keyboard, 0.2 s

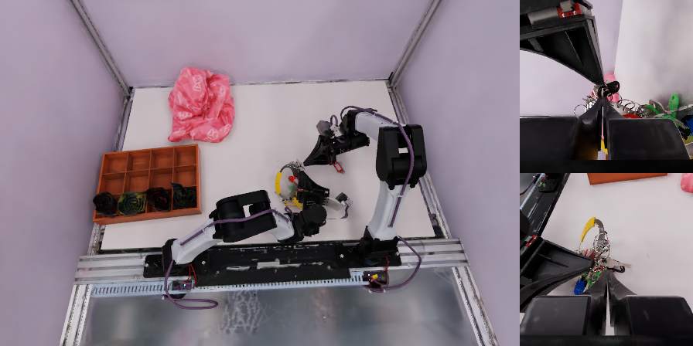R 156 841 484, -95 22 -22, -19 15 97, 3. L 143 855 443, 16 2 99, 8 100 -3, 2. Camera 947, 0 89 47, 100 0 0

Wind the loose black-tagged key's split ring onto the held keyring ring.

R> r1 s1 x3 L> x2
